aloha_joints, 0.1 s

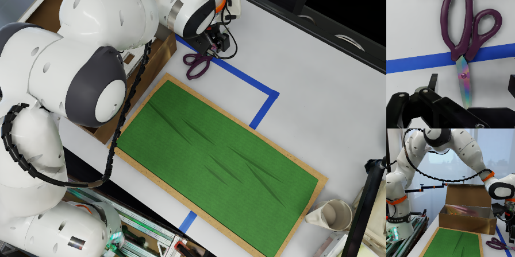R joints 6 33 -10 -107 9 142 6, 646 -40 69, 3 1 -100, 28 96 2, 89. Camera 142 -297 1051, 22 17 -96, 45 -89 -5
[0.104, 0.568, -0.180, -1.869, 0.164, 2.470, 0.111, 1.00]

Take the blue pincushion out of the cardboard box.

[0.151, 0.335, -0.211, -1.964, 0.090, 2.310, 0.152, 1.00]
